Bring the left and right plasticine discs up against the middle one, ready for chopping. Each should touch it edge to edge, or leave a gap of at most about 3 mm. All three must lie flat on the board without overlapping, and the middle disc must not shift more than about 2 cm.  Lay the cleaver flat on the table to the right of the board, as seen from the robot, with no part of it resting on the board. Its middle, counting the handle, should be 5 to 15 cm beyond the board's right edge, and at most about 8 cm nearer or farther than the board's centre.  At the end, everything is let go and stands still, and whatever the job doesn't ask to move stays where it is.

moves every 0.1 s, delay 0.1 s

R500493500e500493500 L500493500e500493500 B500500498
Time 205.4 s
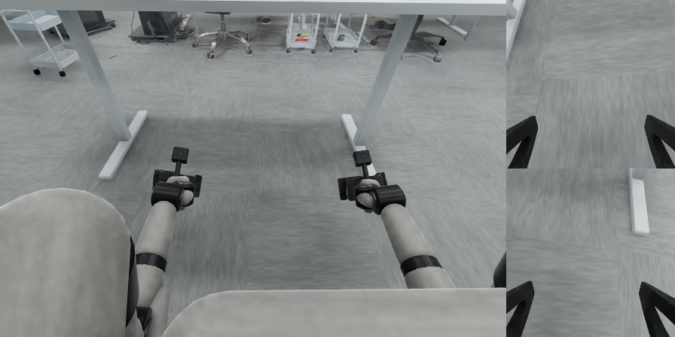C546 R584655387510564576598481503090e575603268 L441652386484562576597523502089e455602268

R499487500e500486500 L500484501e499486500
R500481500e500480500 L500478501e499480500
R500479500e499479500 L499478500e500478500
R499478501e499478500 L500477500e500478500
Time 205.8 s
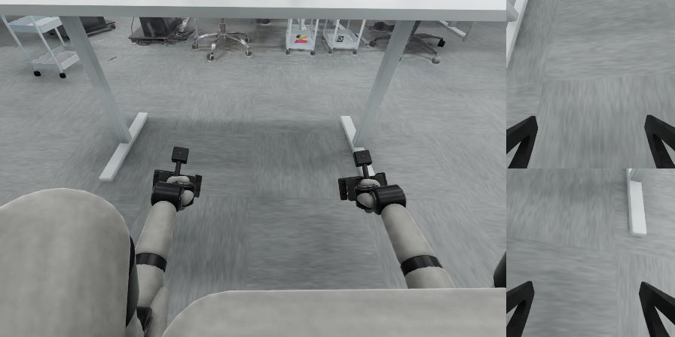C546 R584655386510564576598481503090e576603268 L441652386484562576597523502089e455603268

R499478501e499478501 L500477500e500478500
R499478501e500478500 L500477500e499478500
R499478500e500478500 L500477500e499478500
R499478500e499478500 L499477501e500478500
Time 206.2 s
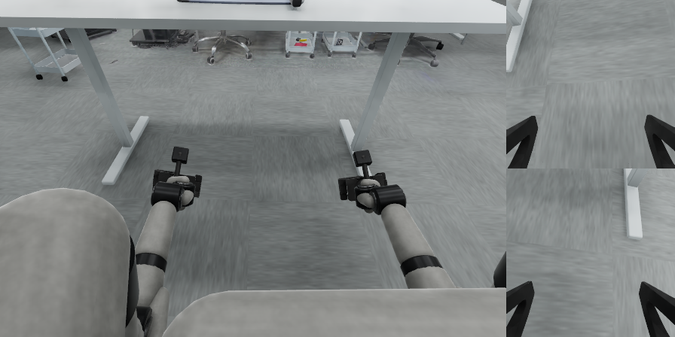C546 R584655386510564576598481503090e576603268 L441652386484562576597523502089e455603268

R499478501e499478500 L499477501e500478500
R499478501e499478501 L500476501e499478500
R499478501e499478500 L500476500e499478500
R499478500e499478500 L500477500e500478500
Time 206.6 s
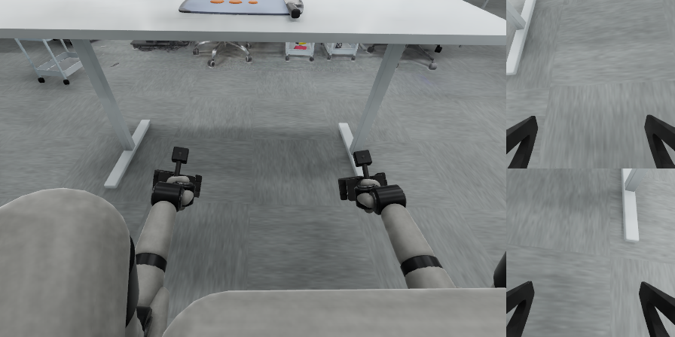C546 R584655386510564576598481503090e576603268 L441652386484562576597523502089e455603268

R499478501e499478500 L500477500e500478500
R499478501e499478501 L500477500e500478500
R499478501e500478500 L500477500e499478500
R499478500e500478500 L499477500e499478500
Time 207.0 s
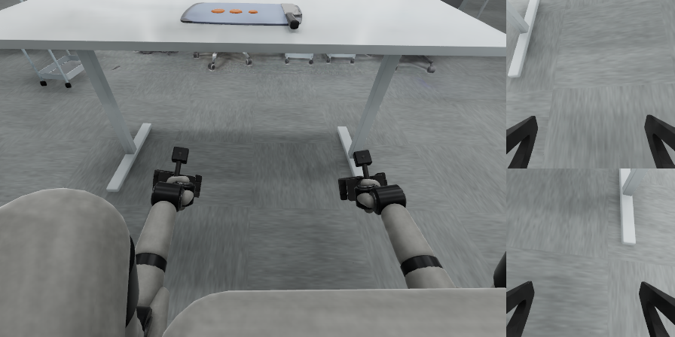C546 R584655386510564576598481503090e576603268 L441652386484562576597523502089e455603268

R499478500e499478500 L499477500e500478500
R499479500e499478500 L500477501e500478500
R499478501e499478501 L500478500e499478500
R499478501e499478501 L500477500e499478500
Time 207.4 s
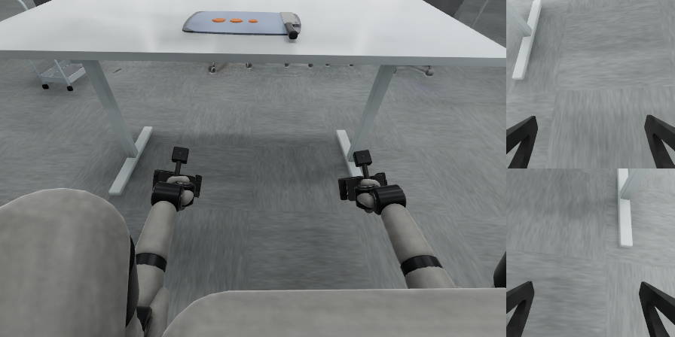C546 R584655386510564576598481503090e576603268 L441652386484562576597523502089e455603268

R499478501e499478501 L500477500e500478500
R499478501e499478500 L500477501e500478500
R499478501e499478500 L500477500e500478500
R499479500e500478500 L499477500e499478500
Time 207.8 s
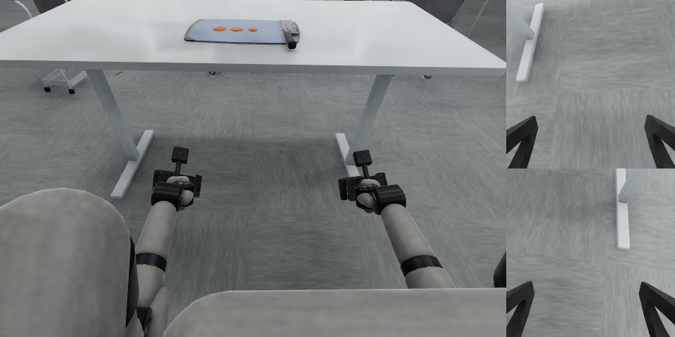C546 R584655386510564576598481503090e576603268 L441652386484562576597523502089e455603268

R499478500e500478500 L499477500e499478500
R499478500e499479500 L500477501e500478500
R499479501e499478500 L500477501e500478500
R499478501e499478501 L500477500e499478500
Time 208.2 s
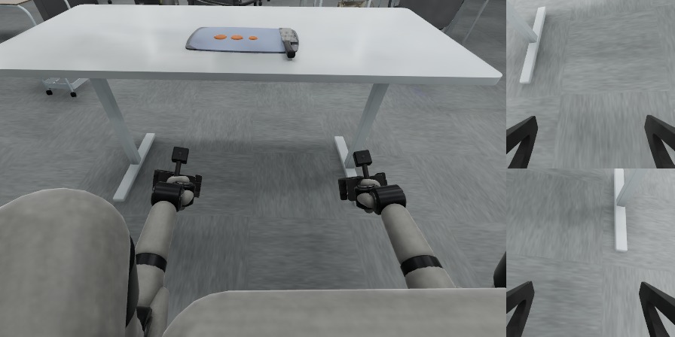C546 R584655386510564576598481503090e576603268 L441652386484562576597523502089e455603268

R499478501e499478500 L500477500e499478500
R499478500e499478500 L500477500e500478500
R499478500e499478500 L500477501e500478500
R499478501e500478501 L500477501e499478500
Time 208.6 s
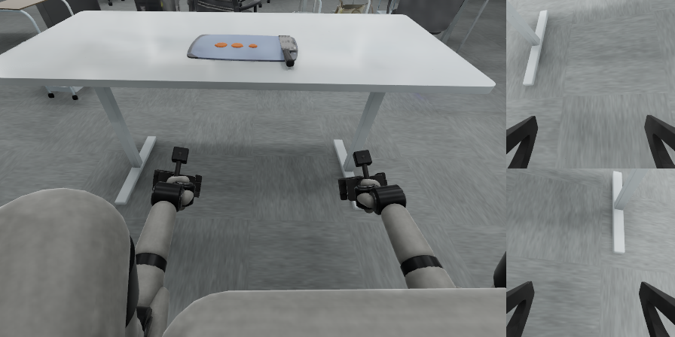C546 R584655386510564576598481503090e576603268 L441652386484562576597523502089e455603268

R499478501e500478501 L499476501e499478500
R499478501e499478500 L499477500e500478500
R499478500e499478500 L500477500e500478500
R499478500e499478500 L501476500e500478500
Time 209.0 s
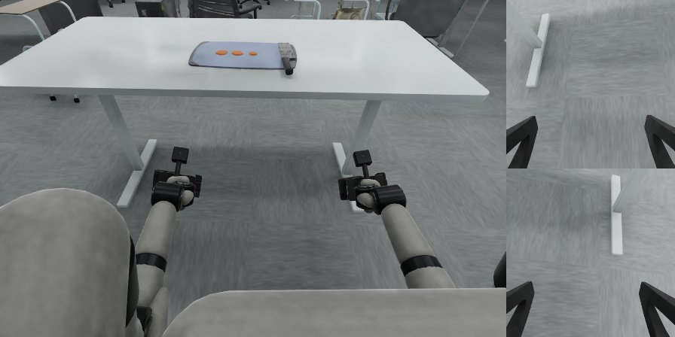C546 R584655386510564576598481503090e576603268 L441652386484562576597523502089e455603268

R499478501e499478500 L500476501e499478500
R499478501e499478501 L499477500e499478500
R499478501e499478500 L499477500e499478500
R499478500e499478500 L500477500e500478500
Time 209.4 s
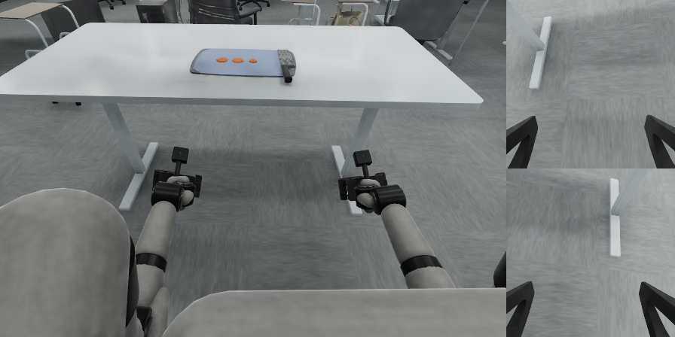C546 R584655386510564576598481503090e576603268 L441652386484562576597523502089e455603268

R499478501e500478500 L500477501e500478500
R499478501e500478501 L500477501e500478500
R499479501e499478500 L500477500e499478500
R499478501e499478500 L500477500e499478500
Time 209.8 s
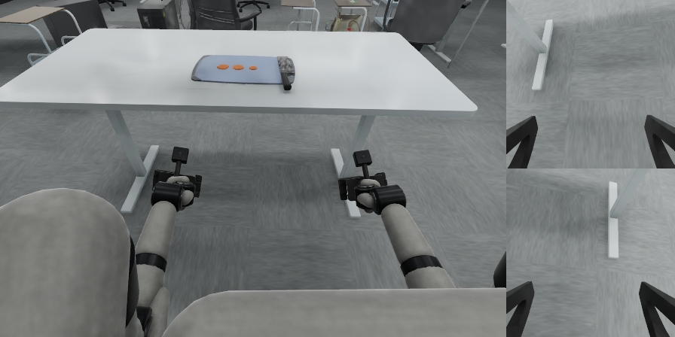C546 R584655386510564576598481503090e576603268 L441652386484562576597523502089e455603268

R498478501e499478500 L500477500e500478500
R499478500e499478500 L500477500e500478500
R499478501e499478500 L500477500e500478500
R499478501e500478500 L499477500e499478500
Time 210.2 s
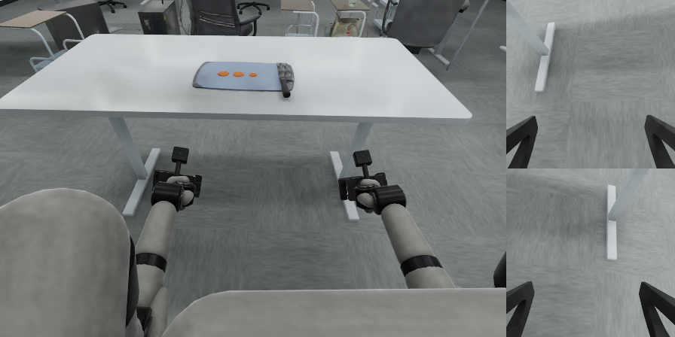C546 R584655386510564576598481503090e576603268 L441652386484562576597523502089e455603268

R499478501e500478500 L499478500e499478500
R499478501e499478500 L500478500e500478500
R499478501e499478500 L500477501e500478500
R499478501e499478500 L500477501e500478500
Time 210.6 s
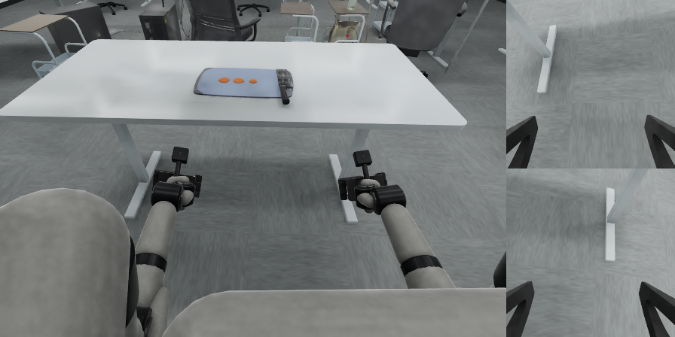C546 R584655386510564576598481503090e576603268 L441652386484562576597523502089e455603268

R499478501e499478500 L500477500e499478500
R499478500e499478500 L500477500e499478500
R499478501e500478500 L500477500e499478500
R499478501e499478500 L499477500e500478500
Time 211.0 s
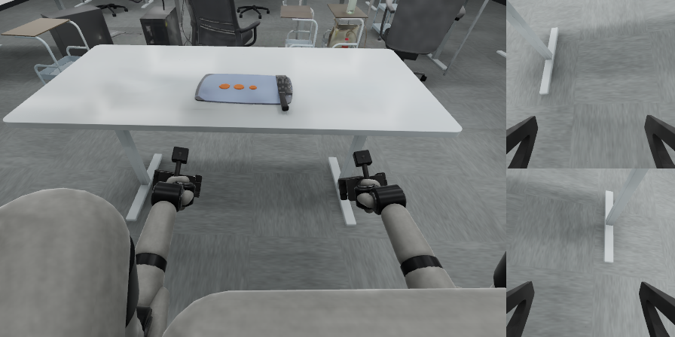C546 R584655386510564576598481503090e576603268 L441652386484562576597523502089e455603268

R499484501e499484500 L499483500e500484500
R499491500e499491500 L500490500e500491500
R499497500e499497500 L500496501e500496500
R499498501e499498501 L500498501e500498500
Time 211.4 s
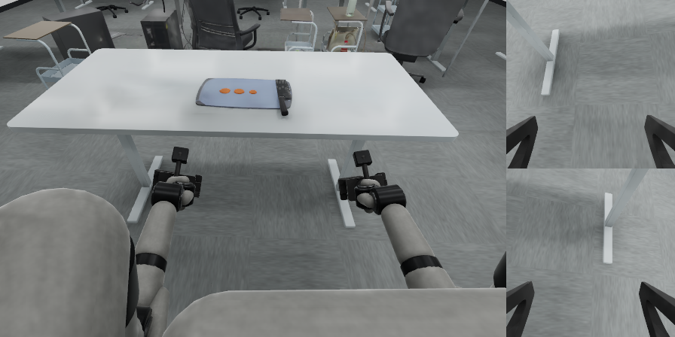C546 R584655386510564576598481503090e576603268 L441652386484562576597523502089e455603268

R499498501e499498501 L500498500e500498500
R499498501e499498501 L500498500e500498500
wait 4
R494489498496494498500 L499495499
R489480496492488495500 L497490498
R485469498493485494500 L496486497
R485464498494487495500 L495488495
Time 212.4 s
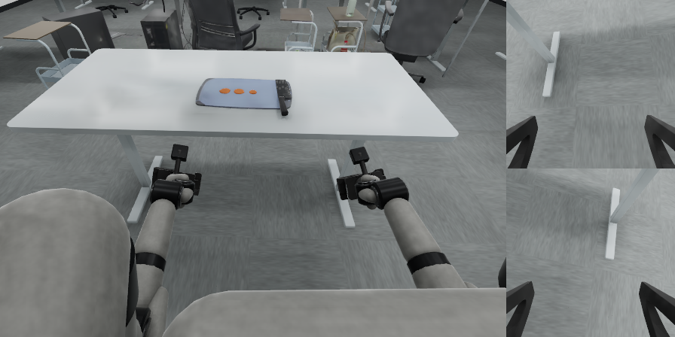C546 R581651385505569572596478514090e580601268 L441649386483562577597523502089e455603267

R487471497494490496500 L495491495
R485473496494490496500 L496490495
R483472495493488496500 L495488495e502502494
R484473497494489497500 L496489496e503502495
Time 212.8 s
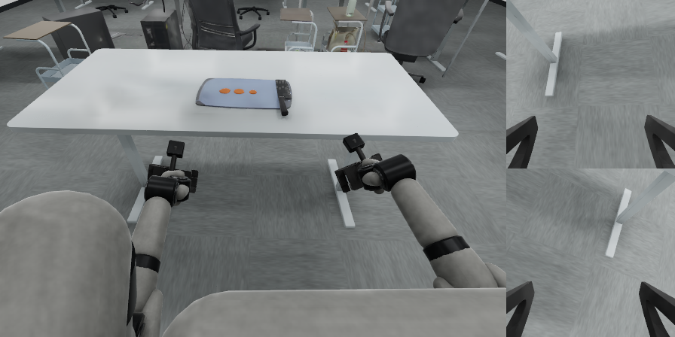C546 R575640383500576566591474531090e588596271 L439644385483562577597523502089e453603265

R485470498495490496500 L495490495
R481471495493489496500 L498489495
R480475496494489497500 L496489496
R482473498495490496500 L495488496
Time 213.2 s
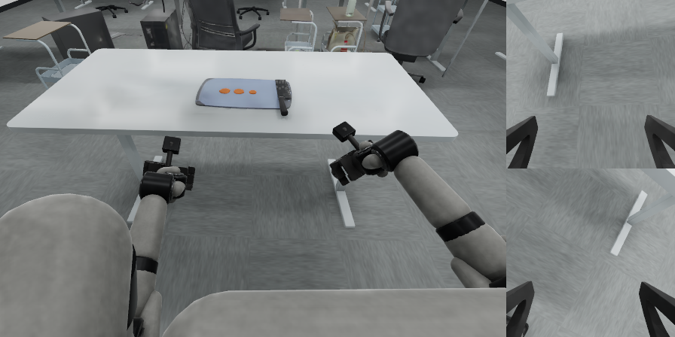C546 R567629381494581558584473546090e594588276 L438640384483562577597523503089e453603264

R478474495493489496500 L496489495
R477476496494490497500 L496490496
R478474499495490496500 L496489496
R474477495493489496500 L496488495
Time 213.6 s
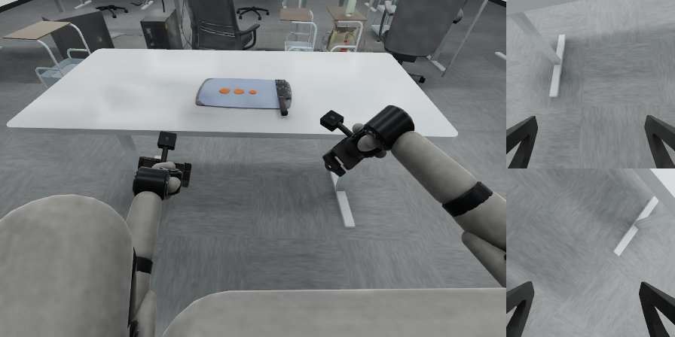C546 R559620379491586550575472560090e597578284 L436635382483562577597523503089e452603263

R476481496494490497500 L496489496
R479482499495491496500 L496489496
R473485495492490495500 L496489495
R474485496493491496500e493465521 L496488496
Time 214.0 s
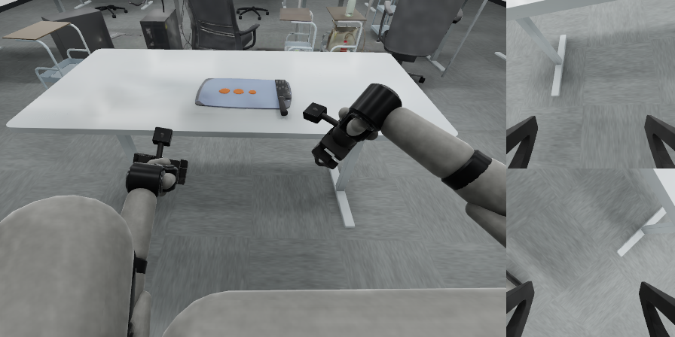C546 R549614376490591541564474573090e597567291 L435631381483562577597523503089e450603262

R472482500495490497500e489464521 L496489496
R471484500495489496500 L496488495
R472488499495490497500 L497489495
R468488500495490497500 L497489496
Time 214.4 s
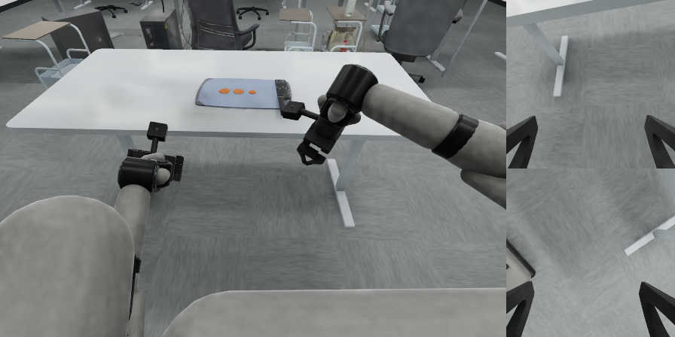C546 R537609374490595530552479583090e592554299 L433626380483562577597523503089e449602262

R466491498494489496500 L496489495
R468491499495490496500 L496489496
R467490501495490497500e472469514 L496488496
R467493500494489496500e467468514 L497488496
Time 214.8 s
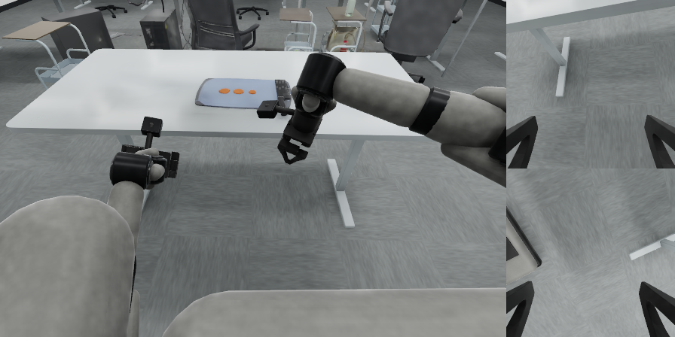C546 R525607372491597521539484591090e583545305 L432621378483562577597523503089e447602261

R469494498494490497500 L496487497
R468492499496490497500 L497489497
R473495499496491496500 L498490497
R477497499496492497500 L498489498
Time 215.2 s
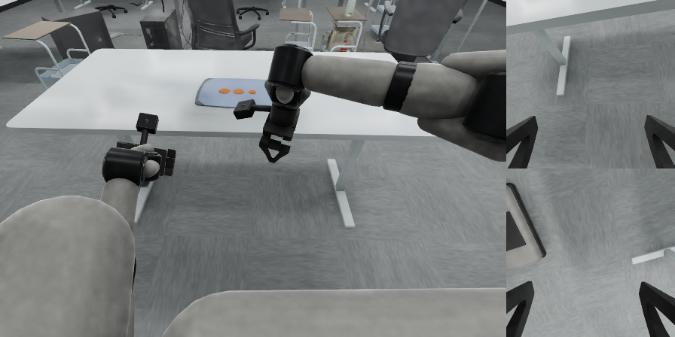C546 R513606371494599511526491596090e571536309 L430618377483562576597523503089e446601261

R479496500497493498500 L498491498
R488497500498496498500 L499493499
R491499499498496498500 L499494499
R492499500497495498500 L499495499
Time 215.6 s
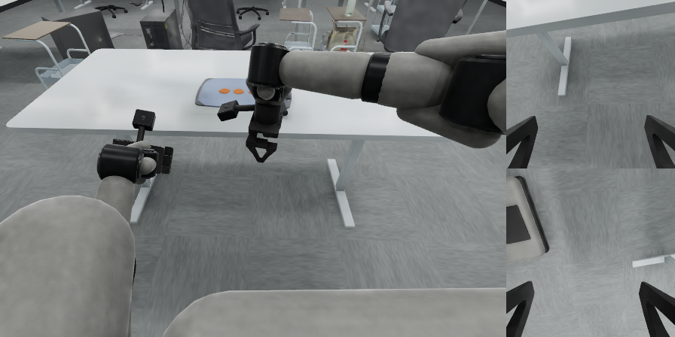C546 R506605370496600507518494598090e563532310 L430615376483562576597523503089e445601261

R493499501497495498500 L499494499
R493498501498495498500 L499495499
R493498500498495498500 L500495500
R493499500498496498500 L499494500
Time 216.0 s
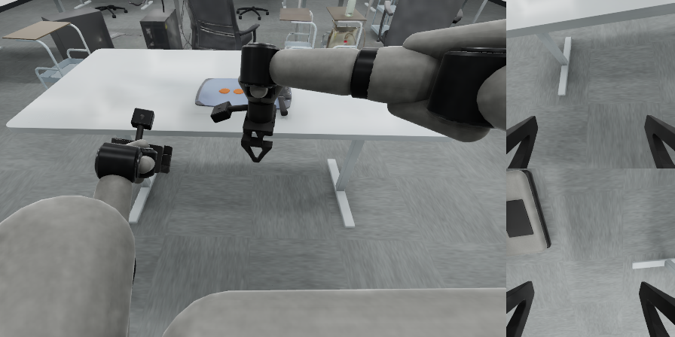C546 R503605370498600503511498599090e559530311 L429614376483562576597523503089e445601261

R494498501498496498500 L499494500
R497499501499497498500 L499495500
L500497499
L501498500
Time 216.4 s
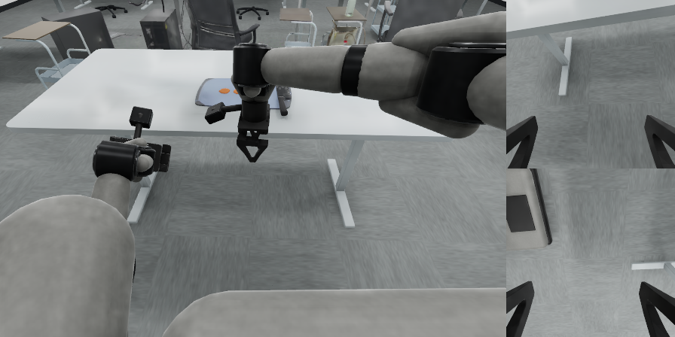C546 R501604369499600501507500600090e556529311 L429613376483562576597523503089e444600261

R502500501
R502500501
hold
B505501500
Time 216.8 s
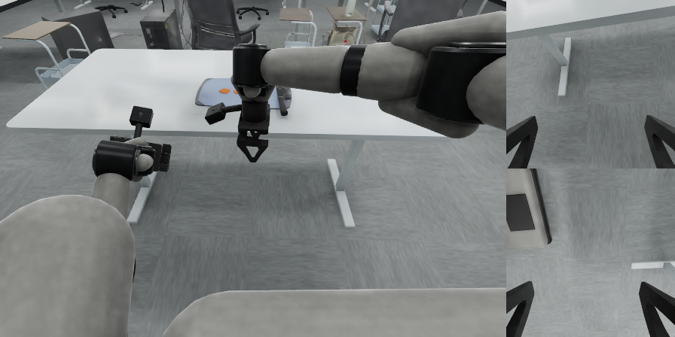C546 R501605370500600501507499600090e556529311 L429613376483562576597523503089e444600261

B510502500
B514503500
B517505500
B518505500
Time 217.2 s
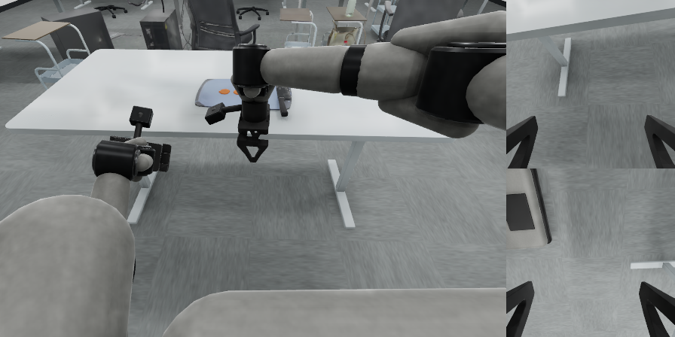C546 R501605370500600501507499600090e555529311 L429613376483562576597523503089e444600261

B518506500
B519506500
B519506500
B519506501
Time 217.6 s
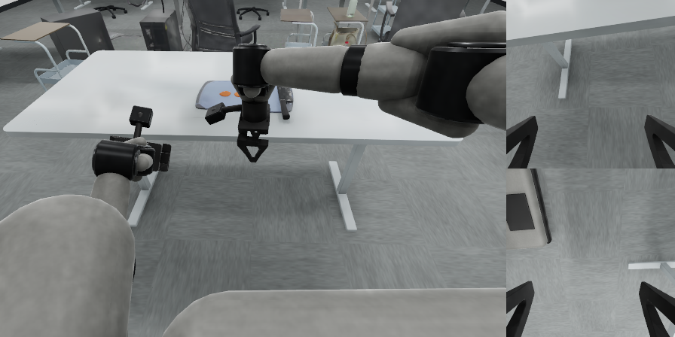C546 R501605370500600501507499600090e555529311 L429613376483562576597523503089e444600261

B519506501
B518506500
B518506500
B518506500
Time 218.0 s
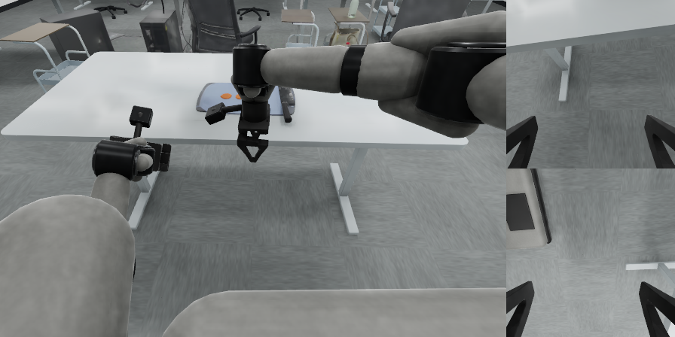C546 R501605370500600501507499600090e556529311 L429613376483562576597523503089e444600261

B518505500
B519505500
B519505500
B519506500
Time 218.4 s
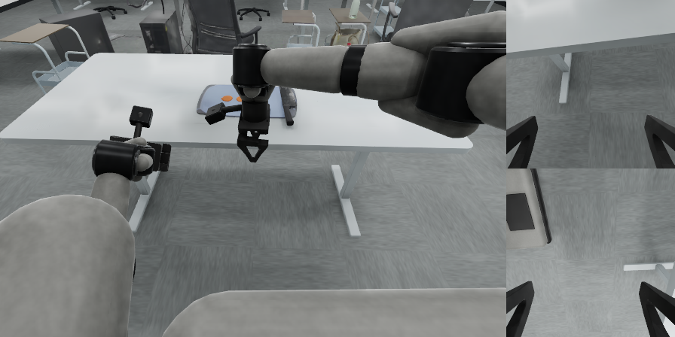C546 R501605370500600501507499600090e555529311 L429613376483562576597523503089e444600261

B519506500
B518506500
B518506500
B518506500
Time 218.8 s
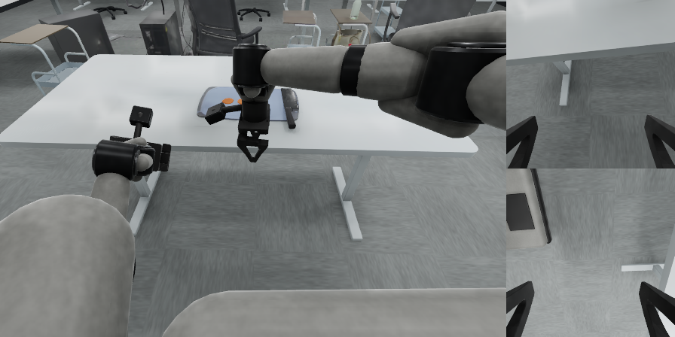C546 R501605370500600501507499600090e555529311 L429613376483562576597523503089e444600261

B518506500
B519506500
B519506500
B519506500
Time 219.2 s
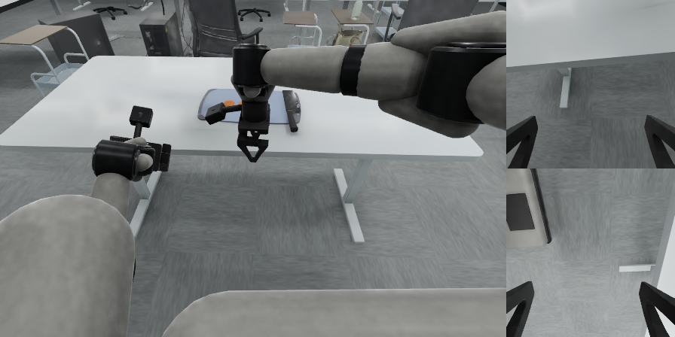C546 R501605370500600501507499600090e555529311 L429613376483562576597523503089e444600261

B519506500
B518506500
B518505500
B518505500
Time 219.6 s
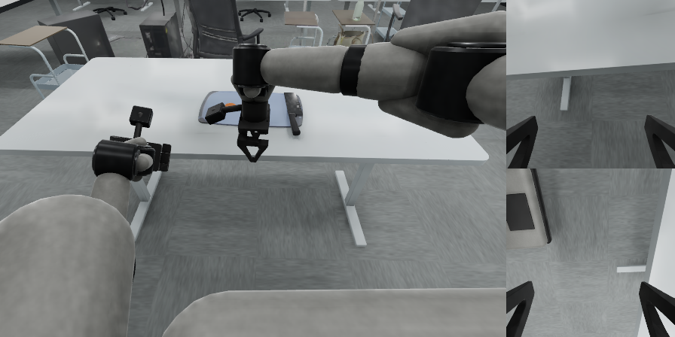C546 R501605370500600501507499600090e556529311 L429613376483562576597523503089e444600261

B519505500
B519506500
B519506500
B519506500
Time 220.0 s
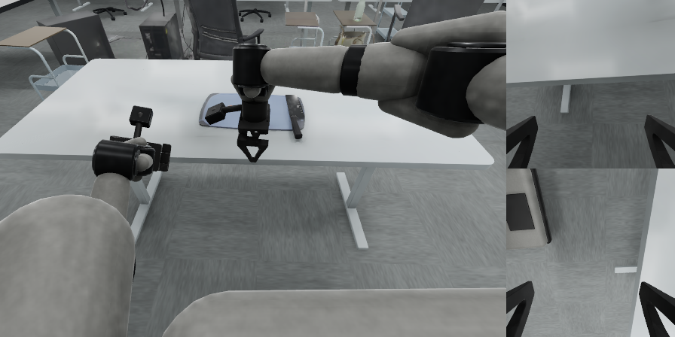C546 R501605370500600501507499600090e556529311 L429613376483562576597523503089e444600261

B518506500
B518506500
B518506500
B519506500
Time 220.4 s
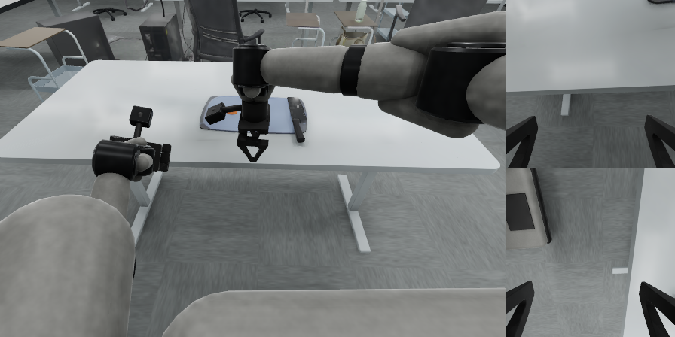C546 R501605370500600501507499600090e555529311 L429613376483562576597523503089e444600261

B519506500
B519506500
B519506500
B518506500
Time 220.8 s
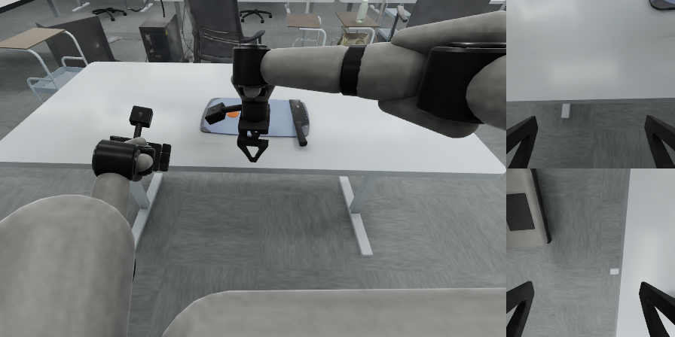C546 R501605370500600501507499600090e555529311 L429613376483562576597523503089e444600261

B518505500
B518505500
B518505500
B519506500
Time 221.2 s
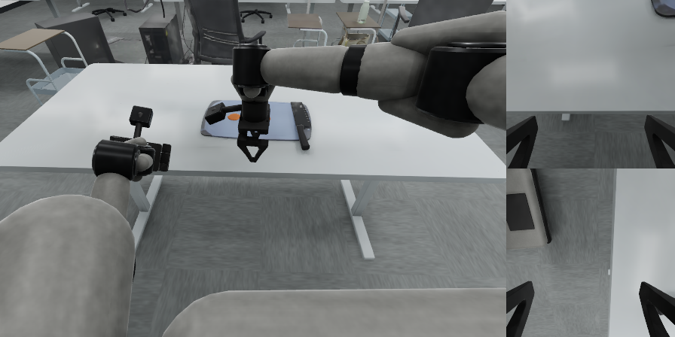C546 R501605370500600501507499600090e555529311 L429613376483562576597523503089e444600261

B519506500
B519506500
B519506500
B518506500
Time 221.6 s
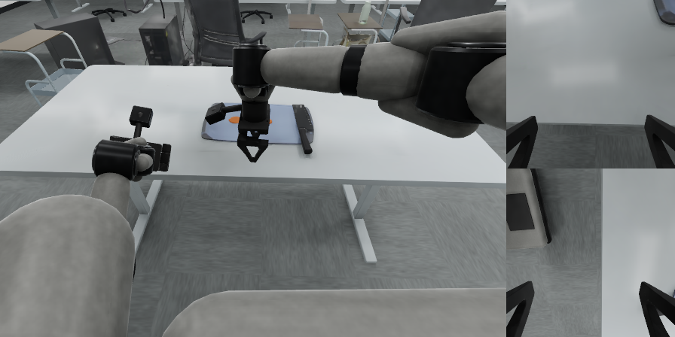C546 R501605370500600501507499600090e555529311 L429613376483562576597523503089e444600261

B518506500
B518506500
B518506500
B519506500
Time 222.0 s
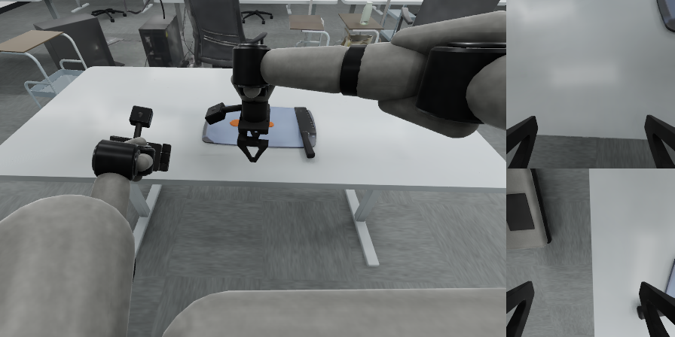C546 R501605370500600501507499600090e555529311 L429613376483562576597523503089e444600261

B519506500
B519506500
B519506500
B518505500
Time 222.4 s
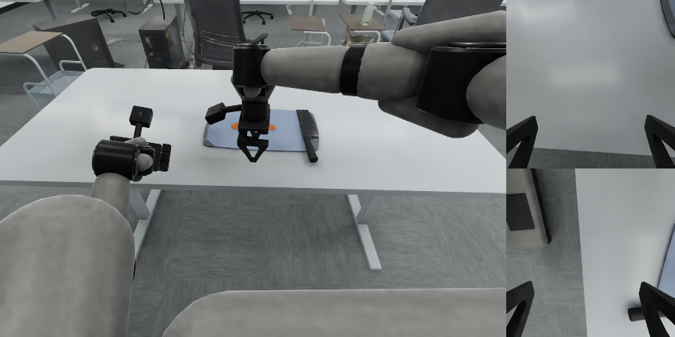C546 R501605370500600501507499600090e556529311 L429613376483562576597523503089e444600261

B518505500
B518505500
B519506500
B519506500
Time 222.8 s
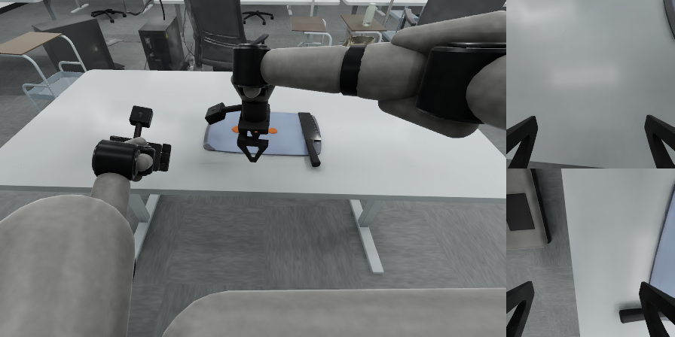C546 R501605370500600501507499600090e555529311 L429613376483562576597523503089e444600261

B519506500
B519506500
B518506500
B518506500
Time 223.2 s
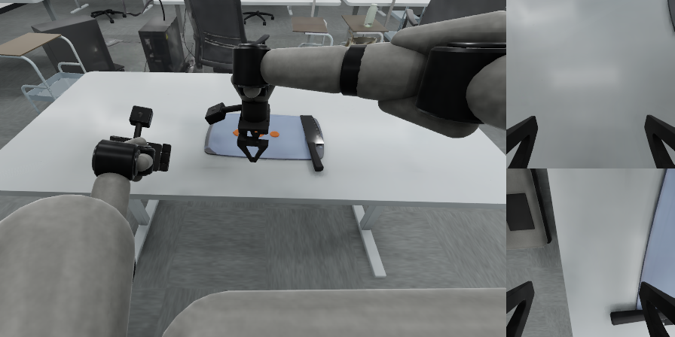C546 R501605370500600501507499600090e555529311 L429613376483562576597523503089e444600261

B518506500
B519506500
B519506500
B519506500
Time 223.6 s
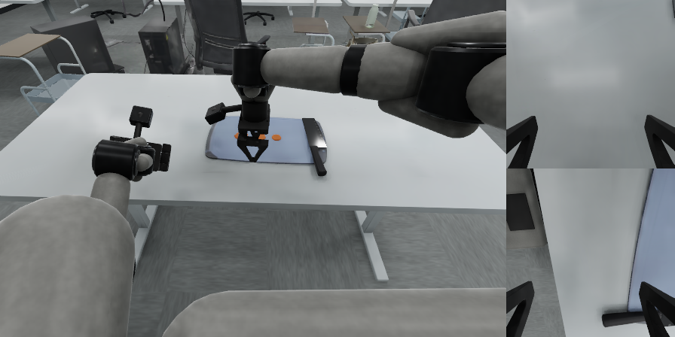C546 R501605370500600501507499600090e555529311 L429613376483562576597523503089e444600261

B519506500
B518506500
B518505500
B518505500
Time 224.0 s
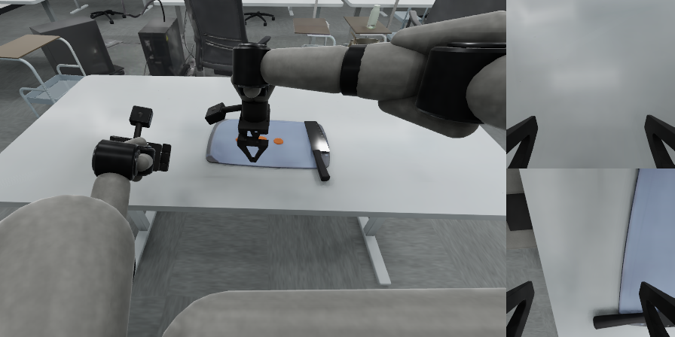C546 R501605370500600501507499600090e556529311 L429613376483562576597523503089e444600261

B518505500
B519506500
B519506500
B519506500
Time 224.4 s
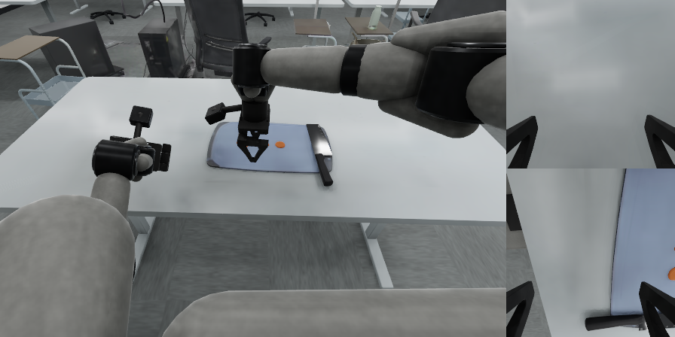C546 R501605370500600501507499600090e555529311 L429613376483562576597523503089e444600261

B519506500
B519506500
B518506500
B518506500
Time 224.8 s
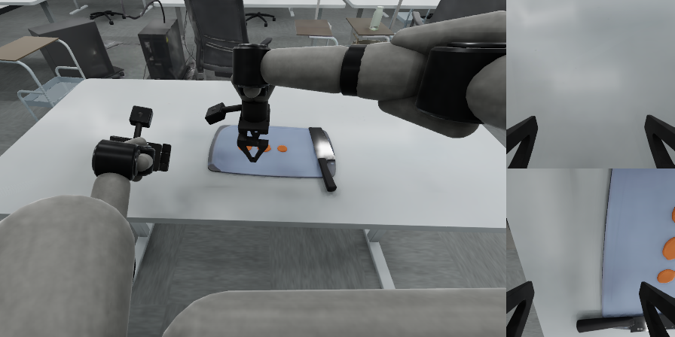C546 R501605370500600501507499600090e555529311 L429613376483562576597523503089e444600261

B518506500
B518506500
B519506500
B519506500
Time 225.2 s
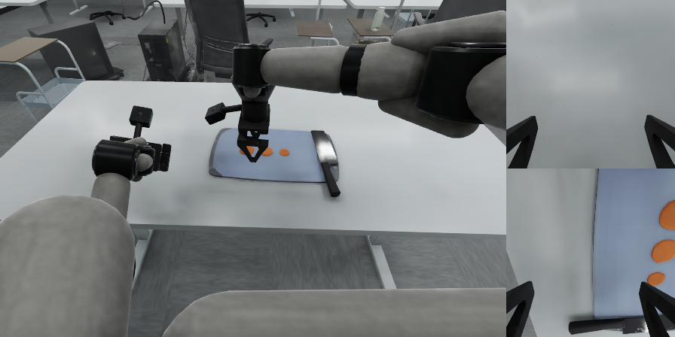C546 R501605370500600501507499600090e555529311 L429613376483562576597523503089e444600261

B519506500
B519506501
B518505500
B518505500
